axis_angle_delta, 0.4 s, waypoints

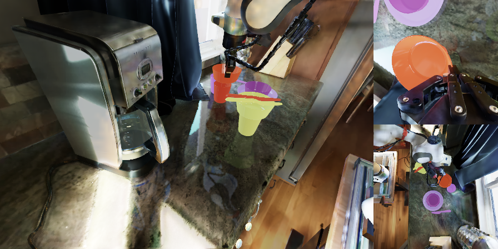R 593 -82 151, 14 -21 -97, -55 80 -26, 2. Camera 267 534 420, 52 -60 -61, -75 -66 2

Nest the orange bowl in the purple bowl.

position: -8.2 -12.4 -1.5; rotation: 0.99 -0.11 -0.04 0.4; gripper: 0.0
